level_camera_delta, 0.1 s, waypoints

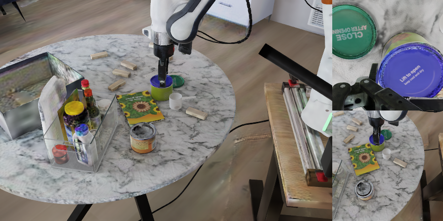R -15 746 1135, 0 100 0, -10 0 -100, 88. Camera 814, -1 62 79, 100 1 0

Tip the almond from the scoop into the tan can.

R514479493501501500501
